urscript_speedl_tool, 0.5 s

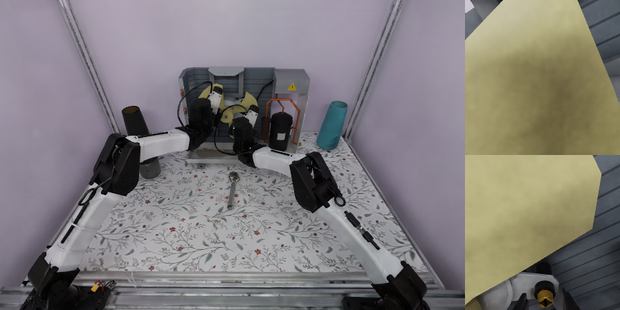R 38 494 812, 8 1 100, 89 45 -7, 29. L -95 422 819, 4 1 100, 90 44 -4, 30. Camera 661, -1 64 77, 100 1 0

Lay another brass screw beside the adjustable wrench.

speedl(in_tool([0.001, 0.000, 0.001, 0.00, -0.01, 0.00]), a=5) # right
rq_move(205) # right
speedl(in_tool([0.003, -0.001, 0.000, 0.01, 0.01, -0.01]), a=5) # left
rq_move(201) # left
